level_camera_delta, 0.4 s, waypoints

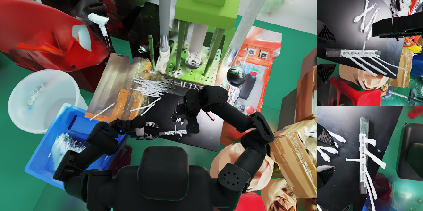R 83 1073 350, -21 98 -2, -97 -21 -11, 34. L -32 1088 287, 76 64 5, 7 0 -100, 36. Camera 1146, -2 93 37, 100 2 0

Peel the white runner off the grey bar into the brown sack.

R491523473500501500499 L521530503500502500500
